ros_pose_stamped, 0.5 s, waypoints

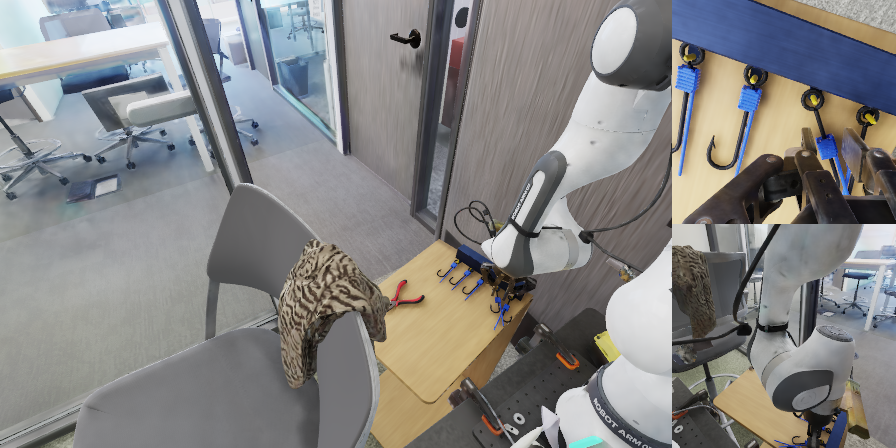R 316 -185 46, 1 5 -100, -92 -39 -3, 27. Camera 70 435 840, 65 -35 -67, -54 -83 -9
pose: {position: {x: 0.3158, y: -0.1854, z: 0.0463}, orientation: {x: -0.835, y: 0.550, z: 0.010, w: 0.023}}
gripper: {position: 0.0267}

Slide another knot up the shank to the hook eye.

pose: {position: {x: 0.3170, y: -0.1847, z: 0.0382}, orientation: {x: -0.835, y: 0.549, z: 0.011, w: 0.022}}
gripper: {position: 0.0266}
